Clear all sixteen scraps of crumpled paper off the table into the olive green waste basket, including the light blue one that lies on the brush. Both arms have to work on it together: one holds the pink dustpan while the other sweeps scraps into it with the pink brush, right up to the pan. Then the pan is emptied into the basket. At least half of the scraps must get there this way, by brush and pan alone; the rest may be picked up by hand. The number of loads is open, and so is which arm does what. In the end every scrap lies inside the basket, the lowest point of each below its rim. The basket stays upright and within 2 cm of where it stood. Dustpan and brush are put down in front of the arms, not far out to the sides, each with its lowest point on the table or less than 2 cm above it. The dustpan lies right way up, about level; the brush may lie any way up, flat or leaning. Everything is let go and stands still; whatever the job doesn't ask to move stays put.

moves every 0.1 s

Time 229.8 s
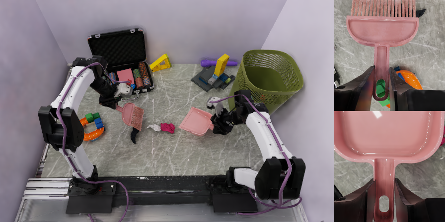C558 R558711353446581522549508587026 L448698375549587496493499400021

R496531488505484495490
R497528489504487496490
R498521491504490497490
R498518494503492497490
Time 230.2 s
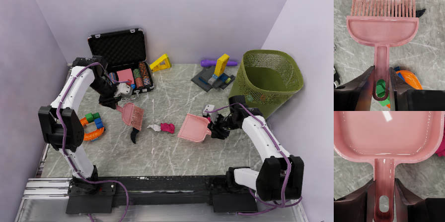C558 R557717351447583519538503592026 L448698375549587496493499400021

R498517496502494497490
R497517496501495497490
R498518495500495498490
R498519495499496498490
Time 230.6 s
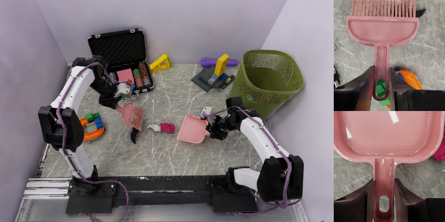C558 R556720352449583520534499594026 L448698375549587496493499400021

R499520495499496498490
R498519494499496497490
R499516493498497498490
R500513493498498499490
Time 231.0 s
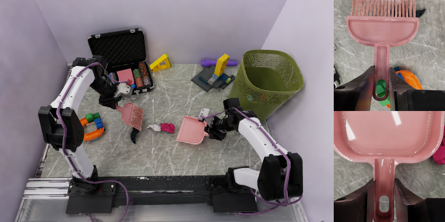C558 R556722352450584519532497595026 L448698375549587496493499400021

R501511493
R501511492497499500490
R501511491497499500490
R501511491497499500490
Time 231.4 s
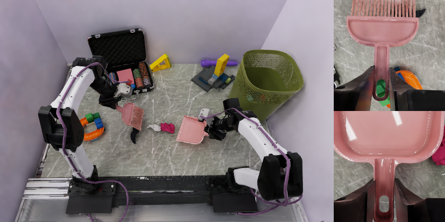C558 R556722352450584520531496595026 L448698375549587496493499400021

R501510492497499500490
R500505495
hold
hold
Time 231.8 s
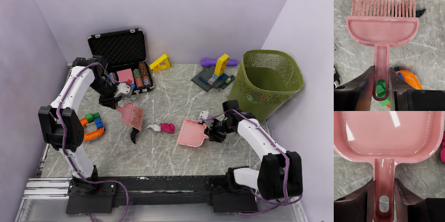C558 R556725350450585517530498595026 L448698375549587496493499400021

hold
R497505504500500499490 L500503500
R495511509500500497490 L501506500
R495514508499500497490 L503513501501500501490
R497515506499501497490 L504521502501500502490
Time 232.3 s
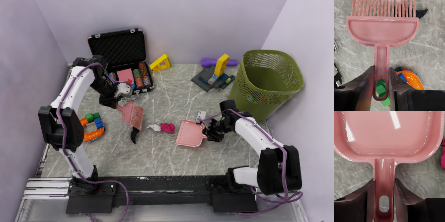C558 R555727351451586516528499596026 L448699376549587497493500400021

R500510503499502498490 L506528500501500503490
R501507502499503498490 L506532501500499504490
R501505500 L505532502501499504490
R501505499499502499490 L505531505502499504490
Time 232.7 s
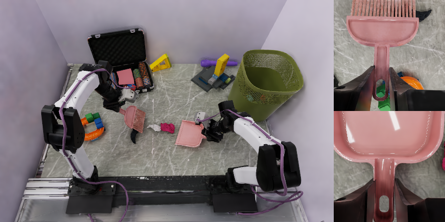C558 R555730352452586515529499596026 L451706376546589497492501400021

R501505497 L505529502501499503490
R501504498498502499490 L506526500500499503490
R501502499 L519519497498502503490
R501502499 L531513495497504502490
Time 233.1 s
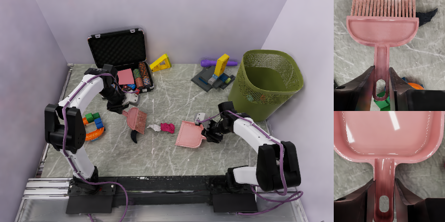C558 R555731352452586515529499596026 L454711376544590498490502401021

R501501499 L529510494496504502490
R501502498 L533510497496505501490
R501502498 L534510502497505501490
R501502498 L540511504497506501490
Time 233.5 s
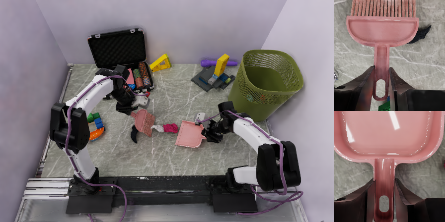C558 R555731352452586515529499596026 L465711374543590494483502402021

R501502498 L545511501497507502490
R501502498 L546511500497506502490
R501502498 L543511499497505502490
R501501498 L543510497497503502490
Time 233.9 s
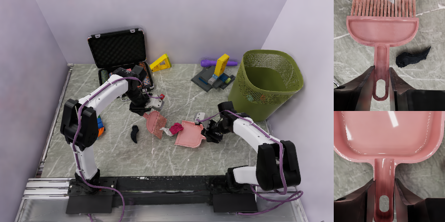C558 R555731352452586515530500595026 L480711373542590490473502404021

R502501498 L543510495497502502490
R502501499 L534509496497500502490
R502501499 L533507495497500501490
R501501499 L532505496497499502490
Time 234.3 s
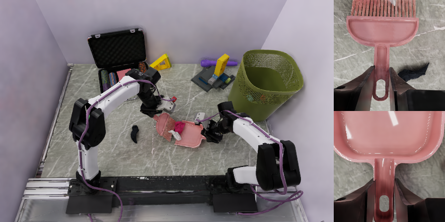C558 R555732352452587515530500595026 L491710371542590488470502405021

L535504495497499502490
L538505492497500502490
L536509489496499503490
L533511488496498503490
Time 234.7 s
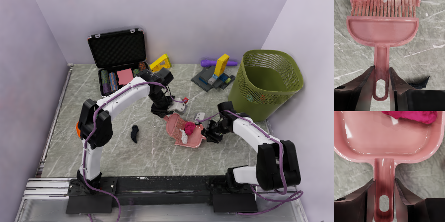C558 R555732352453587515530500595026 L504707369543589488468503405021

L531512490496497504490
L530512491496497504490
L521504495496497502490
L511499498496497501490
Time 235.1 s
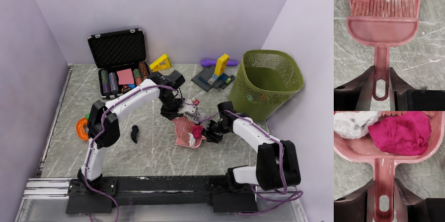C558 R555732352453587515530500595026 L513706366543589488468502405021

L489492501495495499490
L475487504495494497490
L473490503495494497490
L464490502496493495490
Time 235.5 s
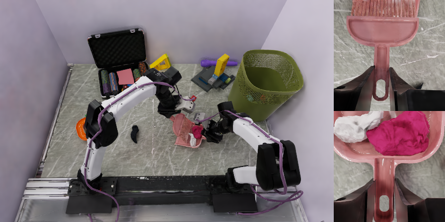C558 R555732352453587515530500595026 L508703367544589489473501404021

L459492500496493495490
L456497498496492494490
L468498502497494494490
L469500503499494494490
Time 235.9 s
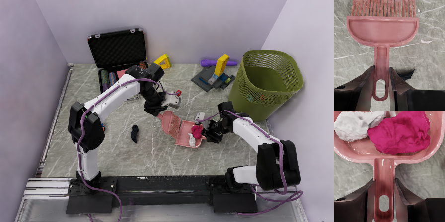C558 R555732352453587515530500595026 L494700368547588491483499401021

L472500504499495494490
L468503502498495494490
L470500503499496494490
L480501503499498494490
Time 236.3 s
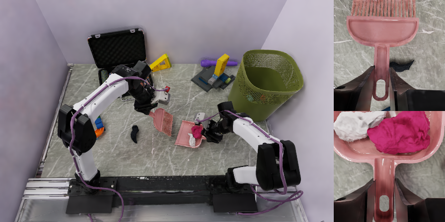C558 R555732352453587515530500595026 L484699369549587495491499400021

L487502500499499495490
L490504499499500495490
L488505498498499495490
L488504500499499495490
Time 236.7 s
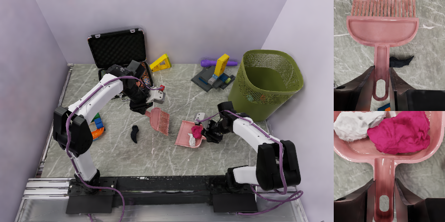C558 R555732352453587515530500595026 L480698369551586496493499400021

L489503501499499495490
L492503500499500495490
L493504499499500496490
L492504499499500496490
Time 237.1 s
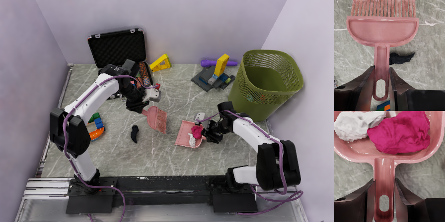C558 R555732352453587515530500595026 L477698370552586497495500400021

L493505498499500496490
L496505498498500496490
L498505498498501496490
L501505498498501496490
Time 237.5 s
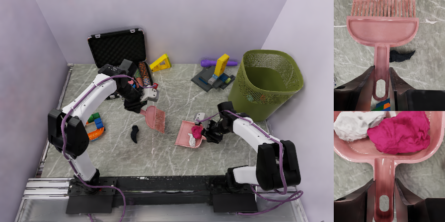C558 R555732352453587515530500595026 L475698370552585498496500400021

L501505498498501496490
L501505498498501497490
L501505498498501497490
L500505499499501497490
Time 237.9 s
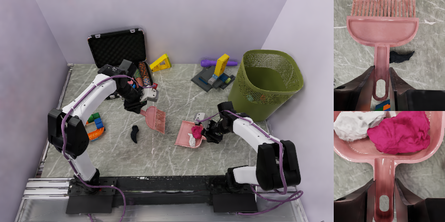C558 R555732351453587515530500595026 L475698370553585497496499400021

L501504500
L501502500
L502499501
hold
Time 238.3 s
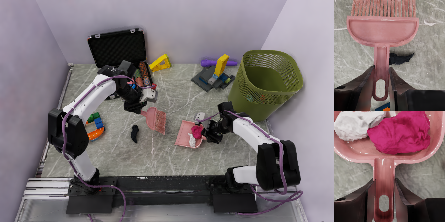C558 R555732351453587515530500595026 L476699370555583496495499400021

hold
hold
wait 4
R497491501501499502490 L487501497500499501490
R495482501501498503490 L474501494
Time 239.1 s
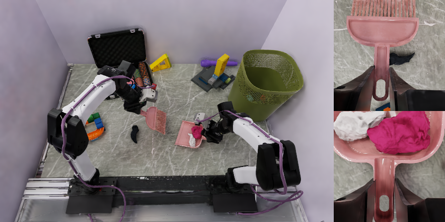C558 R555732351453587514530501595026 L475699370555583497495499400021

R480481504501495504490 L461500490500498502490
R465479509503492504490 L455499489499498503490
R457480515505491505490 L460500487498499503490
R453483520505493505490 L463502486497500503490
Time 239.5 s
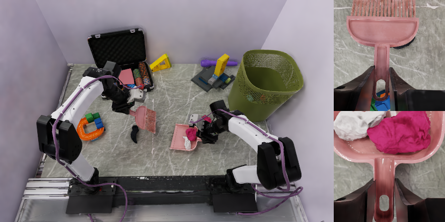C558 R547730348452588506520504598026 L462698368554584501499502400021

R453485525505495505490 L463505484497501503490
R448485529507495505490 L461504484497501503490
R460485529508497505490 L471503486497501502490
R459484530509497506490 L472502486497501502490
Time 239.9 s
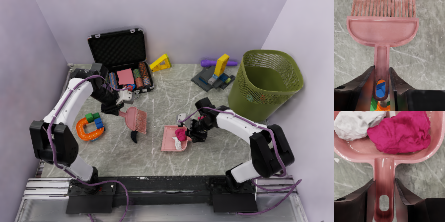C558 R536730350452588499511507599026 L452698367553585503501503400021

R457484530509497506490 L471504485496501502490
R448484532508495506490 L464505483496500503490
R455485528508496506490 L471504485496500502490
R455485529509497505490 L469503484496501503490
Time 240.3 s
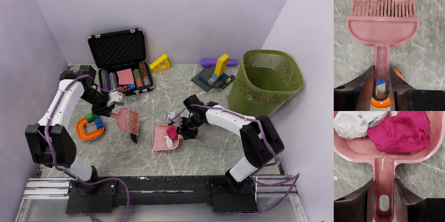C558 R526730353452588496504507600026 L443698365552585504503503400021

R455485529509497504490 L466503482496502503490
R454484529509496503490 L464504482495501503490
R460488527509497503490 L464508482495500504490
R474491523508500501490 L469512483495501504490
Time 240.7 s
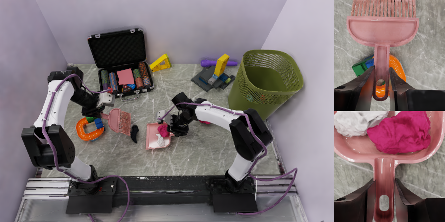C558 R516730356454589495498505600026 L434698364552585506505504400021

R485494519507502502490 L481519486495502505490
R488496517506503502490 L489524490496502506490
R492497514505503502490 L496528494497502507490
R493499512504503502490 L498528499499502507490
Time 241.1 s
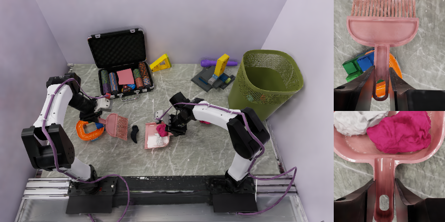C558 R514731357455589496498503600026 L430704360550586504504502400021

R494499511504503502490 L500528503500501508490
R494499511504502502490 L500528504500500508490
R494499511504502502490 L502524501499499507490
R495499510504502502490 L504520499497499507490
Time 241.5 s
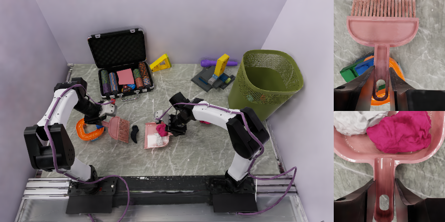C558 R514731358455589496498503600026 L432711361547588504502504400021

R495499510503502502490 L517512497496499506490
R495499510503502502490 L529507496495500505490
R495499510503502502490 L528505495495499504490
R495498509503502502490 L530502496495498504490
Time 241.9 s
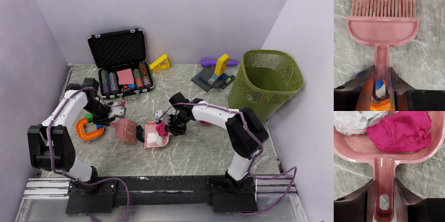C558 R514732358455589497498502600026 L441712361546589502498503400021

R496497508503502502490 L530500498495497504490
R496497507503502502490 L536498498495497504490
R496497505502501502490 L539495500496498503490
R497497503 L537494503497496502490
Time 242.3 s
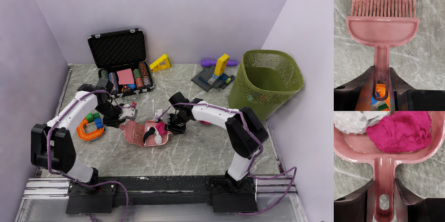C558 R514732360455589500500500600026 L452712358545589498496500400021

R498497501 L535494507498495503490
R497497501 L535497508498495501490
R496497500 L538501508498496500490
R496497499 L525495508498496498490
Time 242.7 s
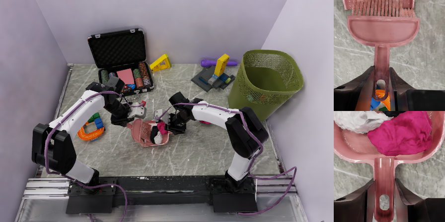C558 R514732360456590501499499600026 L460708358544590500497501400021

R496497499 L512488509498496497490
R496497499 L491481512498496498490
R497497499 L478474514498497499490
R498498499 L474477512497498500490
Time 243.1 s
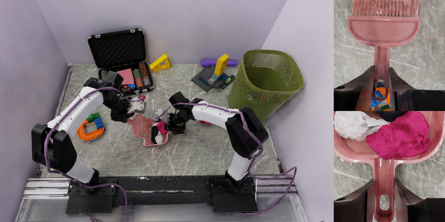C558 R513732360454589500501500600026 L459702362546589503501504400021

L466484510496500503490
L466491506494502504490
L465493506494503504490
L468494507495502504490
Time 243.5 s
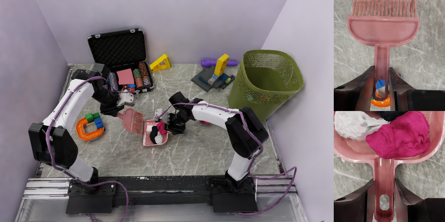C558 R513732360453589500501501600026 L450698365545589504502503400021

L479497503495503503490
L483498501495503503490
L484499501495503504490
L483498503496502504490
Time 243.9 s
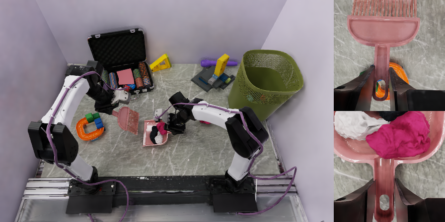C558 R513732360453589500501501600026 L445696367544590503500503400021

L483499504496501504490
L484500503496501504490
L485501503496501504490
L485501503496500504490
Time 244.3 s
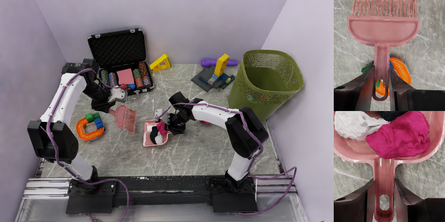C558 R513732360454589499500501600026 L442694368544590503500503400021

L485501503496500504490
L486501503496500504490
L488502502496500504490
L491503501495501504490
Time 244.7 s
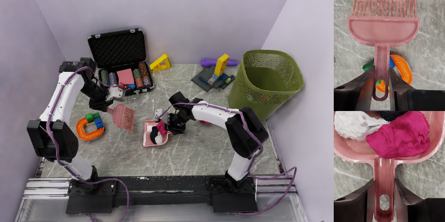C558 R513732360454589499500501600026 L440693368544590503500503400021

L492504501495500504490
L493504501495500504490
L493504501496500504490
L493504500497500504490
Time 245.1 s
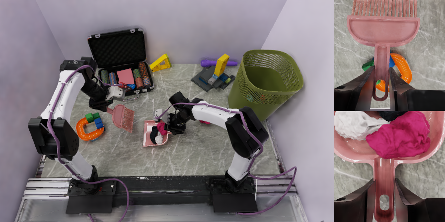C558 R513732360454589499500501600026 L439694369542591501499501400021

L495502499498500503490
L496500499
hold
hold
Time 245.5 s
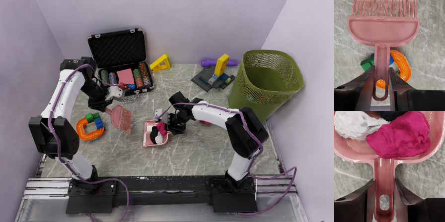C558 R513732360454589499500501600026 L438694369540592499499500400021

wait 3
R501498500500500505490
R502496501500500511490
R507490502500502517490
R511485502499503522490
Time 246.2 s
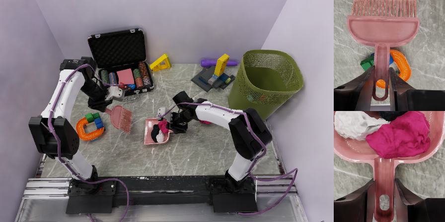C558 R516730361449586502503500600026 L438694369540592499499500400021

R515476505500506519490 L505505499500498497490
R516469507500508516490 L508510498500497494490
R517466507500509512490 L512514497500495491490
R521468505498511509490 L517519494500493487490
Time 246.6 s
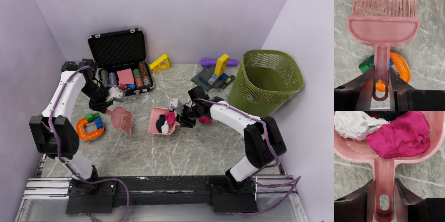C558 R522720366438578512514495599026 L438698368542591498500498400021

R525470502496512507490 L520518494502491484490
R526470503494513506490 L523515494504490482490
R517475501495510506490 L521508498505491484490
R516473503496511506490 L522508499506491484490
